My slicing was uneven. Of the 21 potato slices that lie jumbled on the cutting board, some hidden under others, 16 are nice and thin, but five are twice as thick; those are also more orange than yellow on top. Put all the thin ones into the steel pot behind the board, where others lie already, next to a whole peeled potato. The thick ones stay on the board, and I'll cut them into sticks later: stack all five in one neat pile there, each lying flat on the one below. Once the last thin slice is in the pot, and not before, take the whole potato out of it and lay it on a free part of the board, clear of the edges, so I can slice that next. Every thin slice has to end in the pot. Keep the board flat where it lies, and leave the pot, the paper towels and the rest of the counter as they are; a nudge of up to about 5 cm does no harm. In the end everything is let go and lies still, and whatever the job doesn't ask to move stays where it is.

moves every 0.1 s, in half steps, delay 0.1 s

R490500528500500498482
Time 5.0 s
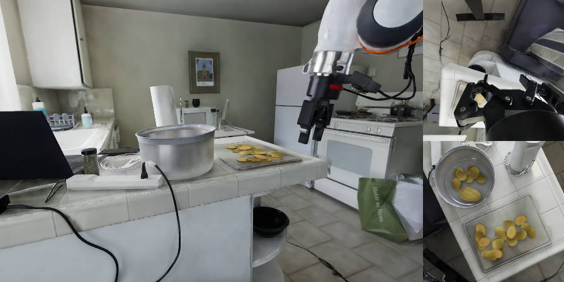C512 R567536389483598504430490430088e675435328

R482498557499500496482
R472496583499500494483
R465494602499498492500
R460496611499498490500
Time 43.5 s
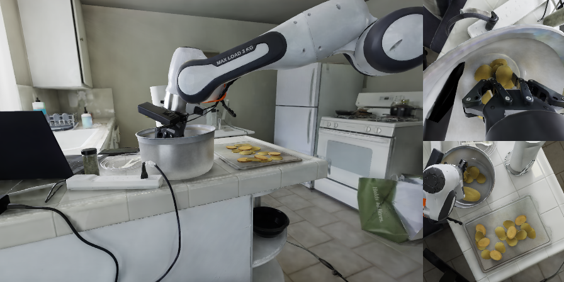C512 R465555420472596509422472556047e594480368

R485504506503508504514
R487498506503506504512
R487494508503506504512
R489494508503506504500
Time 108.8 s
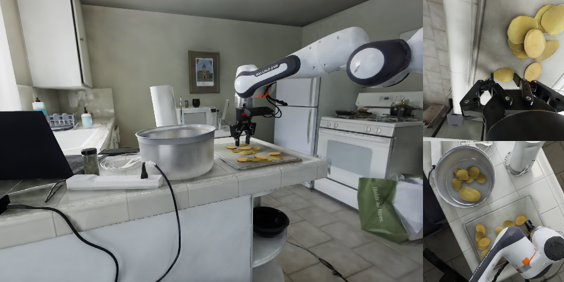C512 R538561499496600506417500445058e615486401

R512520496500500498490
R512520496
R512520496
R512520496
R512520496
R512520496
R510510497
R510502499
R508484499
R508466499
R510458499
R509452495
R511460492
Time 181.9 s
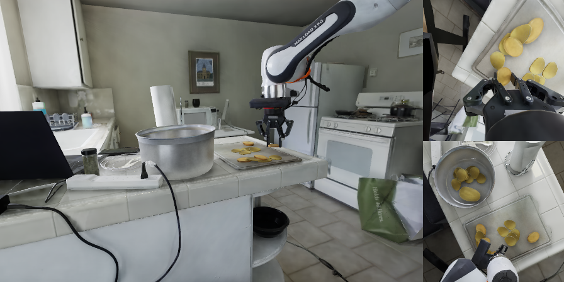C512 R562552453502600497415504552042e634444370

hold
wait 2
R491498520500484500490
R484498539500468502490
R476496558502456502490
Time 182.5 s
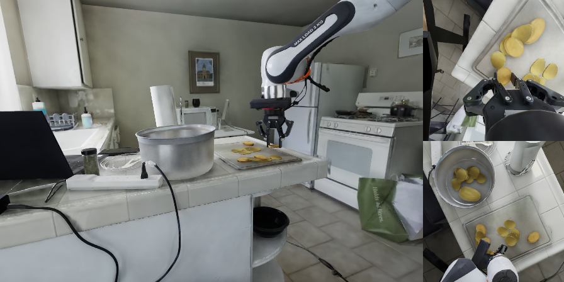C512 R562552454502600497411503546042e633444371

R472496569502452502490
R468498573502452502490
R466500572502450500490
R468498571500450498490
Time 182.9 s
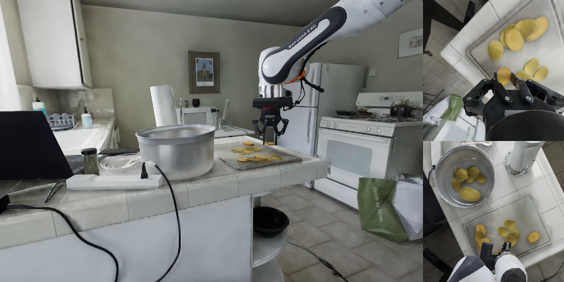C512 R559552463501600500402501522042e631448375

R468496569500450498490
R466496570502450498490
R466494570502450498490
R466496570502448498490
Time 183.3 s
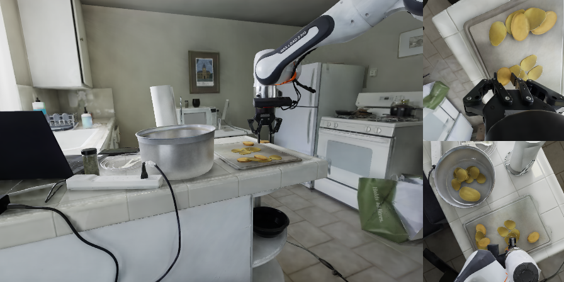C512 R556551473501600501400501495042e627453381

R466496570502448498490
R466496570502448500490
R466496570502450498490
R466496570502450498490
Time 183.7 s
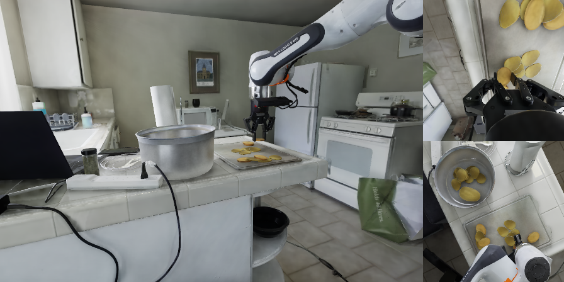C512 R553551481501600503404501472042e625458386

R464494570502450498490
R462496570502448498490
R463498566502452498490
R469500551500464498490
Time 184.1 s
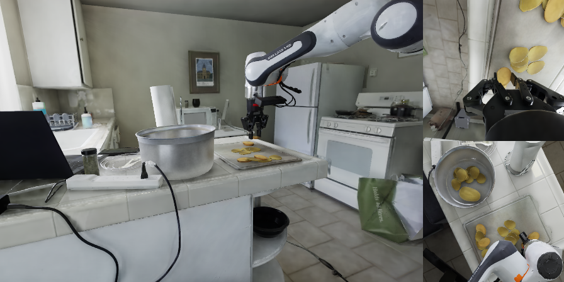C512 R550550492501600505417503445042e622467393

R472508543500470500490
R473510534500472500490
R477508524500478500490
R478510517500486500490
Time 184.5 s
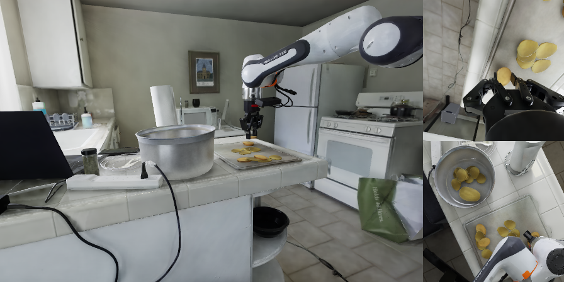C512 R548552497500600505425503434042e620474398

R481512511502490500490
R483512509502492500490
R484508504500494500490
R485510506
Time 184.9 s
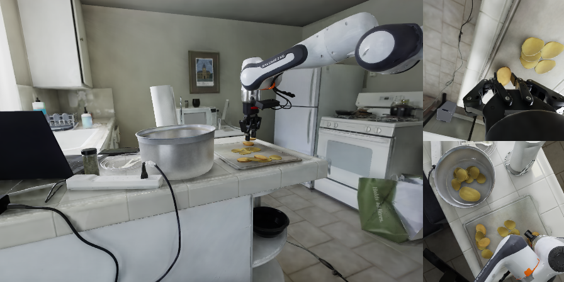C512 R547554499500600505428503431042e619477399

R485512506
R484510504
R484508502
R482506503
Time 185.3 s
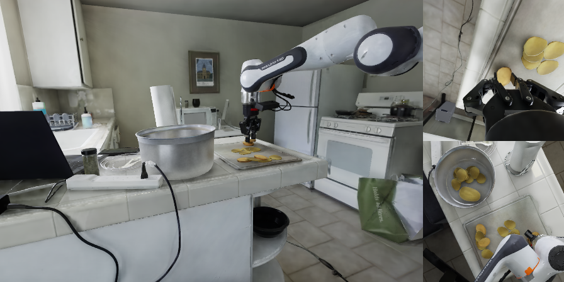C512 R547556499500600504428503431042e619478400

R482502503
R482500505
R484500504
R484500504
R484500502
R484500502
R486500502
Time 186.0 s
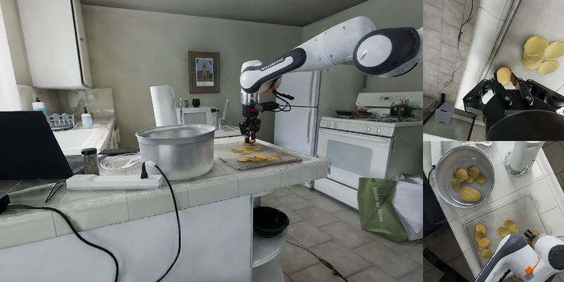C512 R547557499500600504428503430042e619479400

R490500503
R494500503
hold
hold
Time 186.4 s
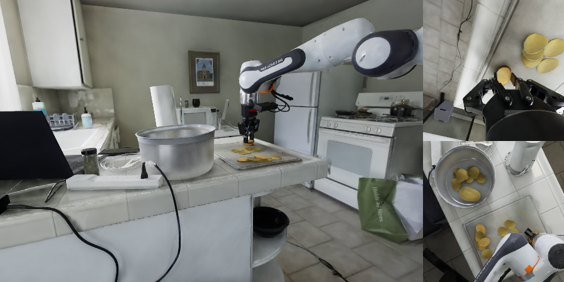C512 R545557500499600505429503430042e618480400

hold
hold
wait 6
R502498498500500498514
R502498498500500498512
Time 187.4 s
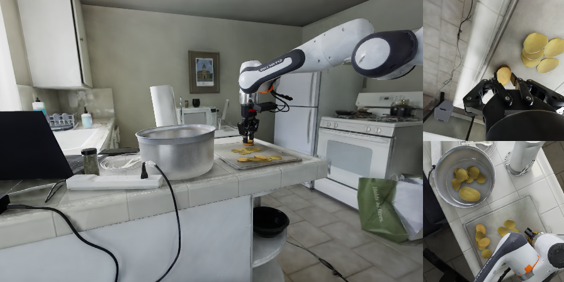C512 R545557500499600505429503430042e618480400

R502498498500500498512
hold
hold
hold
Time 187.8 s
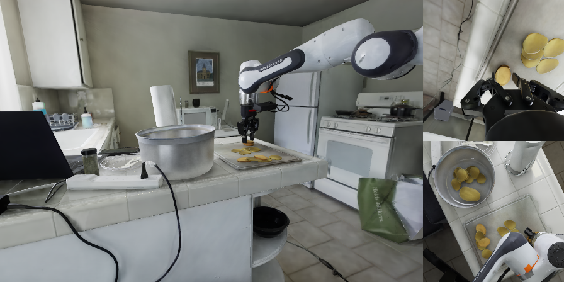C512 R545557499500600505429503429054e618480400

hold
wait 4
R501490494
R504478487
R512472460500490500530
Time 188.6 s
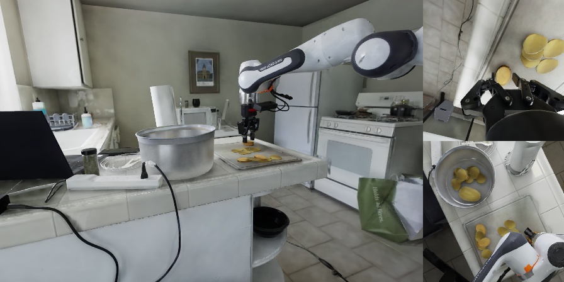C512 R545556499500600505429504429054e618480400

R522470432498480498530
R533472406496470499528
R530478417498476500514
R535488408498474500500
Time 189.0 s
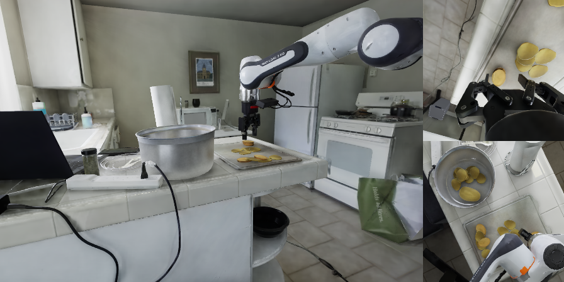C512 R546552492501600504437504423083e620471396

R540498401498470500500
R540506391498466500500
R535506410498474500500
R536504406498472502500
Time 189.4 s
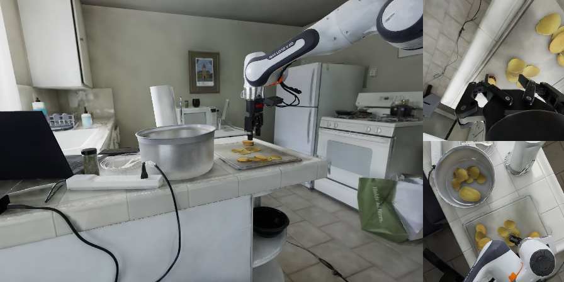C512 R549552483501600503446503416083e624462390

R538502403498470502500
R541504395498466502500
R536502414498474502500
R539502409501472504500
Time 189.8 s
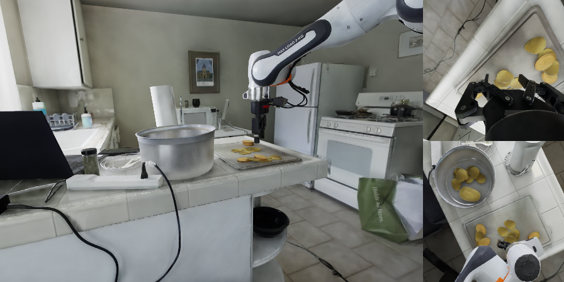C512 R553552471502600501459502409083e629454384

R541502407501470504500
R542504399499468504500
R538504414499474504500
R535502420501476504500
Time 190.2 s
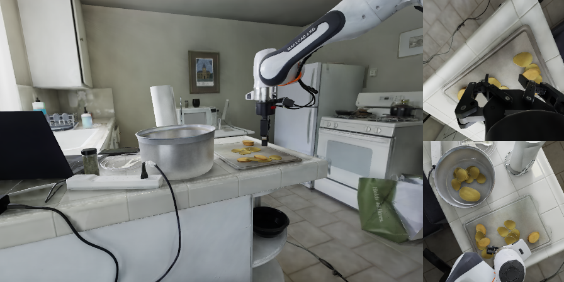C512 R556553460502600500472501404083e633448377

R532502431501478506500
R531502435501480506500
R528502441499484506500
R525502448499490506500
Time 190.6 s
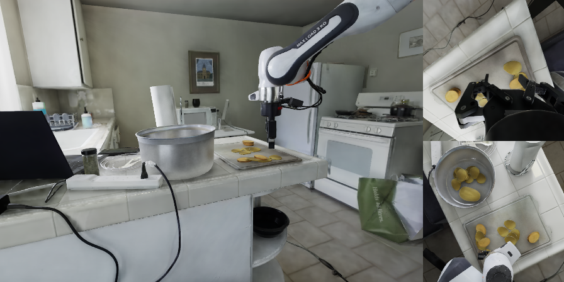C512 R560553451503600500484500401083e637443372

R522500454499494506500
R518502459501496506500
R514502461501498506500
R513502466501498506500
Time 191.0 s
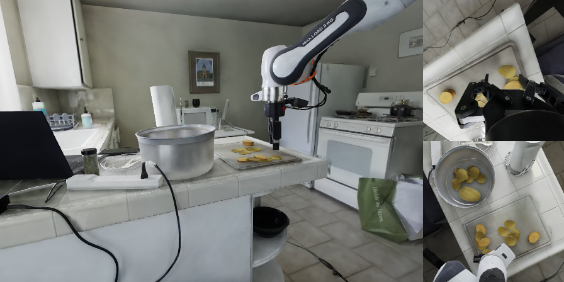C512 R561553448503600500486500401083e639442369

R513500466499498506500
R513500466499500506500
R513500468501500508500
R510500472501500508500
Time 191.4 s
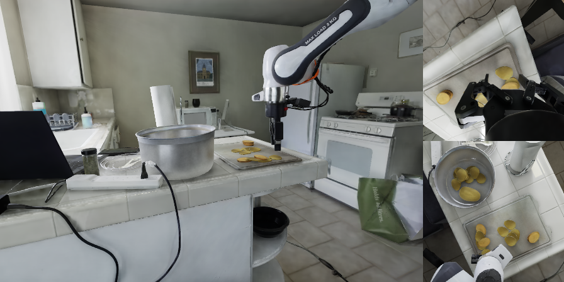C512 R562553445503600500487500401083e639441368

R510500474501500508500
R509500476499500506500
R507500479499500506500
R505500481499500506500
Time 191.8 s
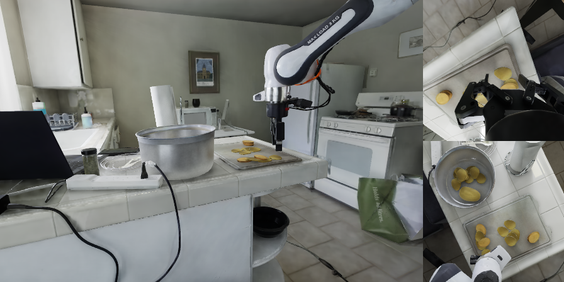C512 R562553444503600500487501401083e640440367

R507500481499500506500
R508500485
R507502491
R503502495
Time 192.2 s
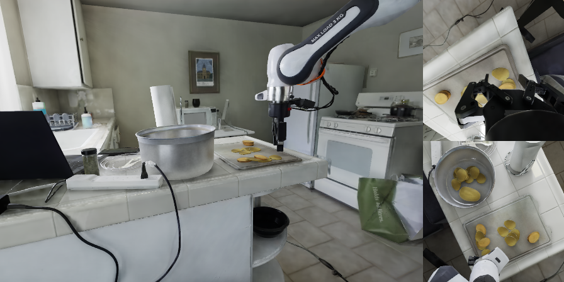C512 R563553442500600500487500401083e642439365

hold
R496502503
R496502503
R497502505
R497502505
R497502505
R497502505
R497502505
R497502505
R497502505
R497502505
R496502503
R496500503
R496500503
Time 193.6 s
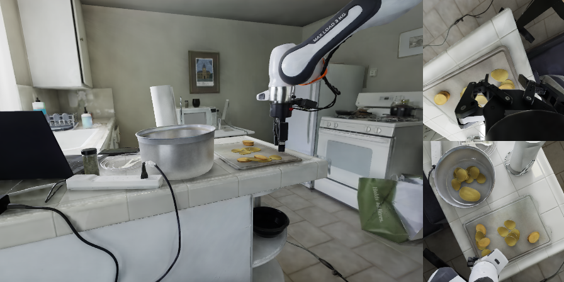C512 R564553442500600500487500401083e642439365

R496500503
hold
hold
hold
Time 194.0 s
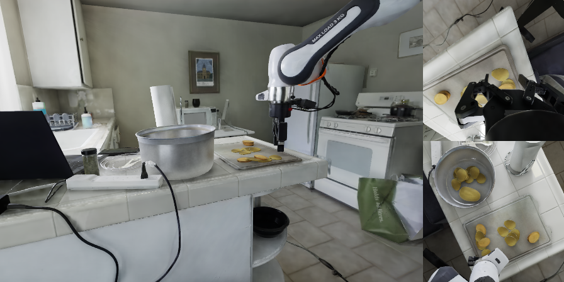C512 R563553442500600500487500401083e642439366

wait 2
R500514500
R496530503
R495538505
R493542507
R495538507
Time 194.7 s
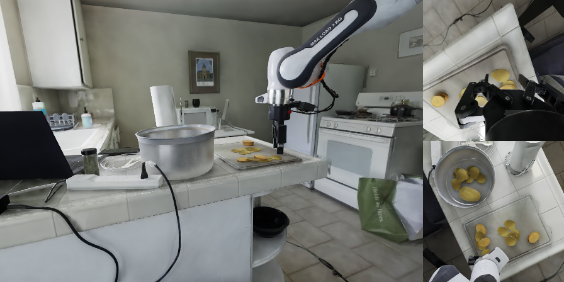C512 R563556442500600499487499401083e641440367

R495530509
R497522509
R499516508
R499512508
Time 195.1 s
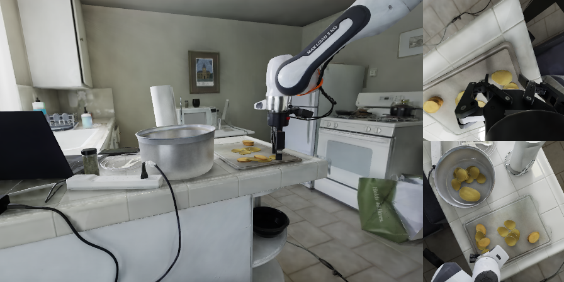C512 R562561443500600498487498401083e639441369

R501512508
R503510506
R505510505
R505508503504500499493
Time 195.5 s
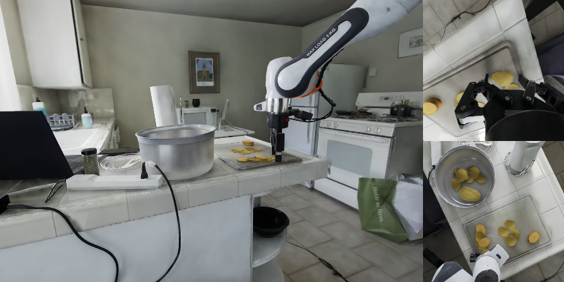C512 R561563443500600498487498401083e639442370

R507508503504500497493
R509508503504500497487
R510512497502498498493
R512514496502498498487
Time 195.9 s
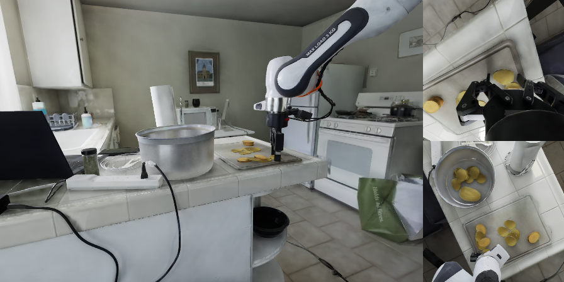C512 R561562444499600499487499401073e639442370

R513518494501498496492
R515518494501498496486
R517518491501498496492
R517518491501498496485
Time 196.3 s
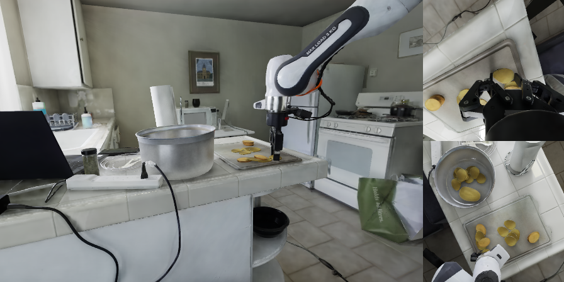C512 R561561444498600500487499401060e639442370

R519514489499500496491
R519514489501500496491
R519514489501500496491
R519514489
R519514489
R519514489
R519514489
R519514489
R517506491
R515498492
R513480494
R511462494
R511452494
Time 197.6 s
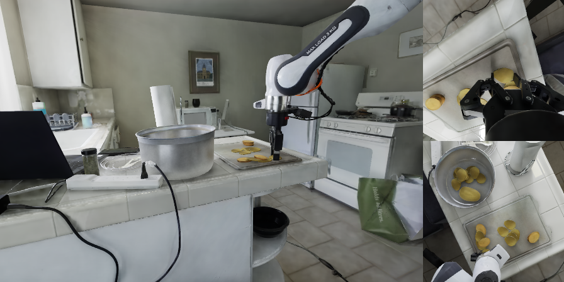C512 R561561444499600499487499401057e639441369

R510442497
R508442497
R508448497
R508460497
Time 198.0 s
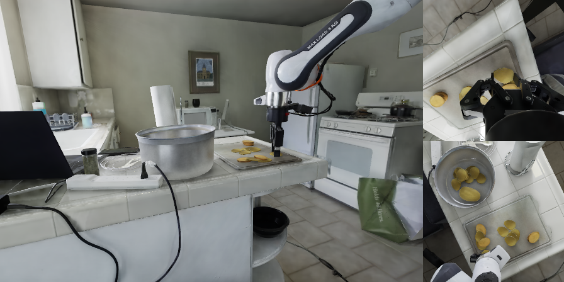C512 R561557444499600500487500401057e640441368

R507470495
R505476495
R505476495
R505476495
R505476495
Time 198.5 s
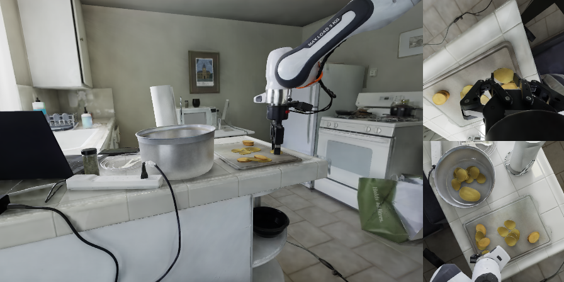C512 R561555444499600500487500401057e640440367

R506478497
R504482497
R502490498
hold
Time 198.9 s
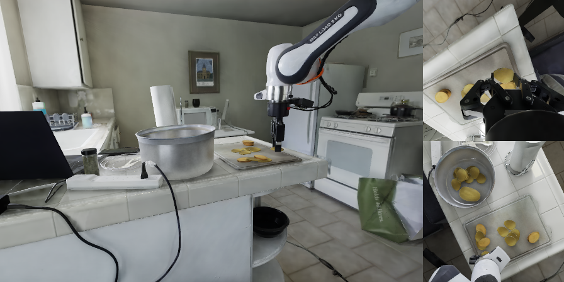C512 R562552443500600500487500401057e641440366

R502504500
R502506502
R502506502
R502506502
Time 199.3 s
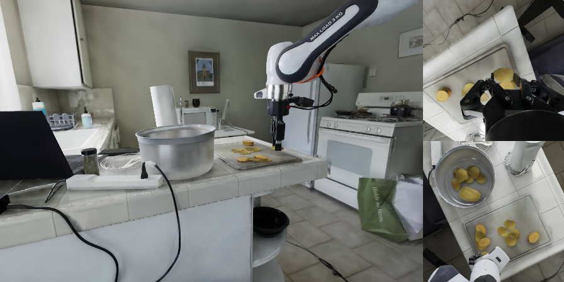C512 R562551443500600500488500401057e642439366

R502506502
R502506502
R500506500
R500506500
R498504500
R498504500
hold
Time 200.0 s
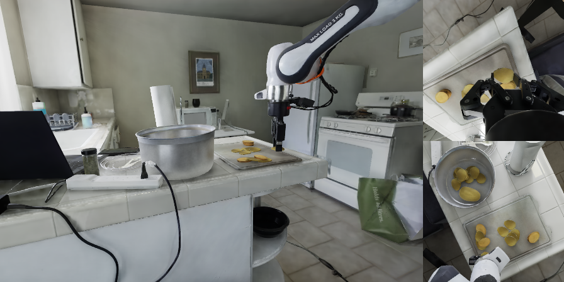C512 R562552443501600500487500401057e641439366

hold
R496500503
R496500503
R496500503
R461474496501500504490
R426448489503502508490
R394424483504504512490
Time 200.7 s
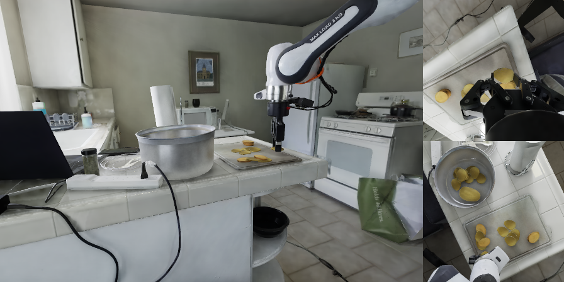C512 R559551443499600501487501401057e641440365

R377412478502504512490
R377410476500504512490
R379412478499504510490
R380416481498504510490
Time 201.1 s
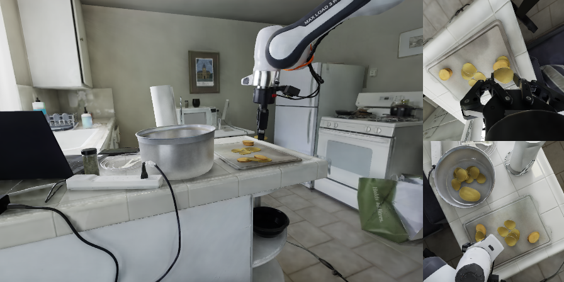C512 R544539439493600505485504401057e639440364

R378420482498504510490
R386432485497504509490
R393444488497504507490
R403456490497502505490
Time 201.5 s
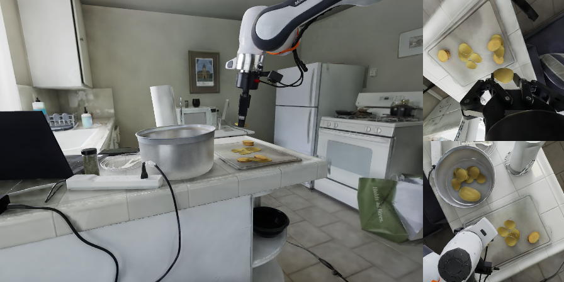C512 R527527436487599507482505402057e634442365

R405466490499502504490
R403472488499502506490
R403474486499502506490
R401482484499502506490
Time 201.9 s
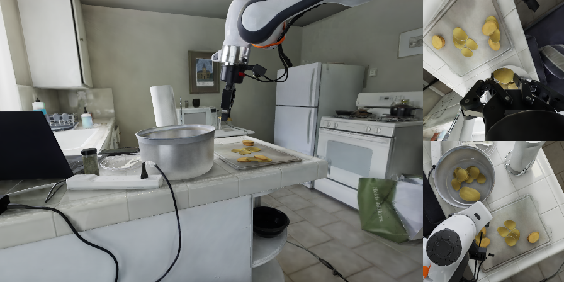C512 R511522433482598509480505402057e627446368

R401490484499502504490
R401496486499504504490
R401510486499504506490
R403522488499502506490
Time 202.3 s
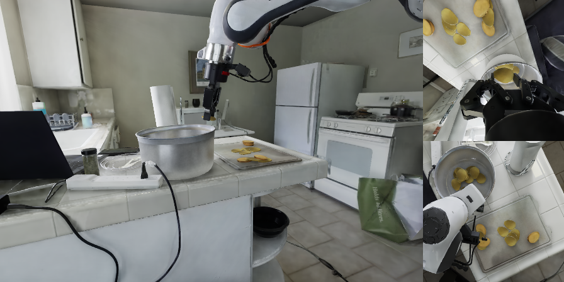C512 R499521430479597510479506402057e621451370

R407530490499502506490
R410542493499502508490
R414550495499502510490
R419556498499504510490
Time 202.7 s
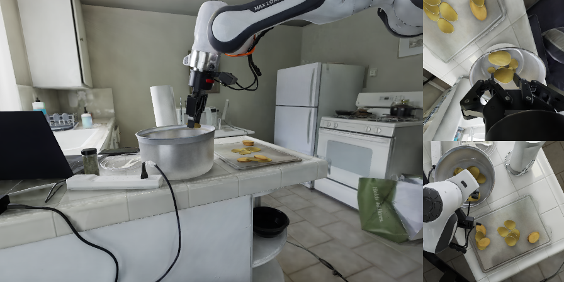C512 R485528426476597511477505403057e612459372

R427562499501502508490
R431566498501502506490
R435564500501502506490
R450542503
